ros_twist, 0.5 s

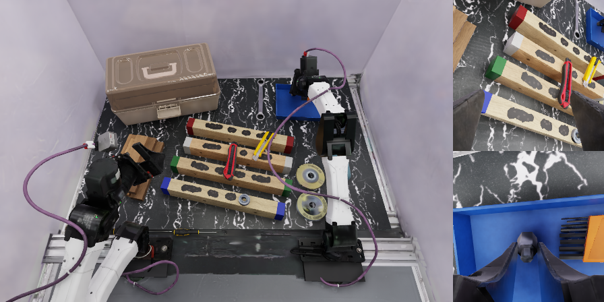R 654 -262 41, 71 -1 -70, -15 -98 -14, 22. L 198 250 253, 92 -14 -36, 7 -85 52, 91. Camera -179 11 947, 51 2 -86, 1 -100 -2

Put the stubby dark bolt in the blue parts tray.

right_twist: {linear: {x: 0.000, y: 0.001, z: -0.001}, angular: {x: 0.00, y: 0.01, z: 0.00}}
right_gripper: {position: 0.032}
left_twist: {linear: {x: 0.000, y: 0.000, z: 0.000}, angular: {x: 0.00, y: 0.00, z: 0.00}}
left_gripper: {position: 0.091}
